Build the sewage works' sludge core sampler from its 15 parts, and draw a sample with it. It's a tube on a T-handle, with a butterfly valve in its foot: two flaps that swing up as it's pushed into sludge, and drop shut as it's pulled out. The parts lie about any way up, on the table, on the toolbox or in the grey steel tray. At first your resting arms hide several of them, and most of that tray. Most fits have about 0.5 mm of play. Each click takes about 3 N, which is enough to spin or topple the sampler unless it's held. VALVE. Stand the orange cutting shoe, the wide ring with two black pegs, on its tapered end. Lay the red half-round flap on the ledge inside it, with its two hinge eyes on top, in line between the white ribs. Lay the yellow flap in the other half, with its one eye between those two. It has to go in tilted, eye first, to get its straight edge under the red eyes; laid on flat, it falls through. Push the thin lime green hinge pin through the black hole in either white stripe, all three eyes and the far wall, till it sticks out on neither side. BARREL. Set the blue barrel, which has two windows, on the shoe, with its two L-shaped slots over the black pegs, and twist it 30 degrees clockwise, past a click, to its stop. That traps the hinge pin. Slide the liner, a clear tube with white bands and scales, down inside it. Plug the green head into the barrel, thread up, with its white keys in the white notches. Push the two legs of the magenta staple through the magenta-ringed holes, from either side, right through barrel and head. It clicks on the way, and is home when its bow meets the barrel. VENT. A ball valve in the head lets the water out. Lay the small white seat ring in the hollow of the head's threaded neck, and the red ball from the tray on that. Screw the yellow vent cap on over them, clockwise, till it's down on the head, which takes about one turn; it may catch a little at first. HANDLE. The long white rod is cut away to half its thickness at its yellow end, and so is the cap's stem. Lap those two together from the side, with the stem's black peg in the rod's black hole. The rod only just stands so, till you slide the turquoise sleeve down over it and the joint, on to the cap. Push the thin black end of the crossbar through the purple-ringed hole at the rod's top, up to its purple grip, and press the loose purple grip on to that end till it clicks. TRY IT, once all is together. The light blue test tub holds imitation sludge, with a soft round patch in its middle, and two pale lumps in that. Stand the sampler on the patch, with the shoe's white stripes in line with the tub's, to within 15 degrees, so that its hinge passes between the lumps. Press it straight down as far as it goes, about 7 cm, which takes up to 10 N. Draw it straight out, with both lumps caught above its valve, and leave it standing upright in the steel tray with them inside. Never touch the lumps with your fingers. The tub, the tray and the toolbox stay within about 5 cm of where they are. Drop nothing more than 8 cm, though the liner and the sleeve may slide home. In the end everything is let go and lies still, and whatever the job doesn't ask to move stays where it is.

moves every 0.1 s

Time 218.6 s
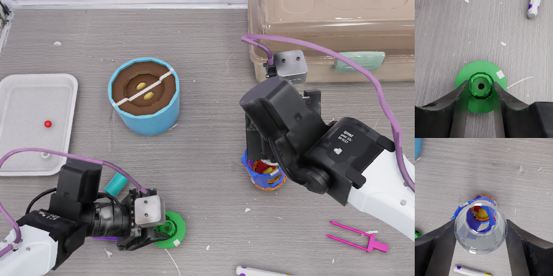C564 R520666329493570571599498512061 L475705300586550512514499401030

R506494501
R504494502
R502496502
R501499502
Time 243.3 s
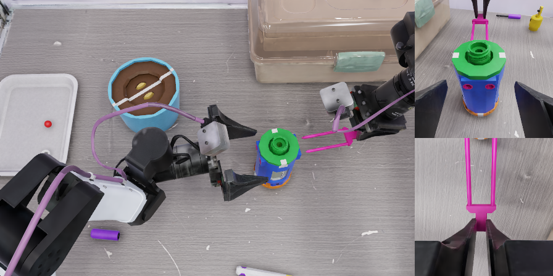C564 R561684337450586491479498598014 L520685329598500522522497402090

L530513511
L527506512500499501500
L523501511
L515499511
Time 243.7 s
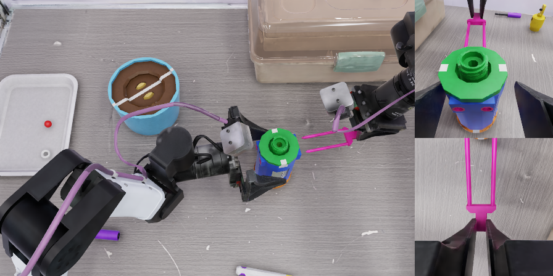C564 R561684337450586491479498598014 L528687330598501521521496402090

L508499509
L504501508
L503501508
L503500507
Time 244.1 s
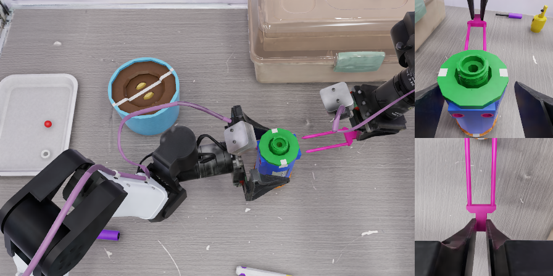C564 R561684337450586491479498598014 L529687330598502521522496402090

L503500507
L502500506
L501500504
L500500502
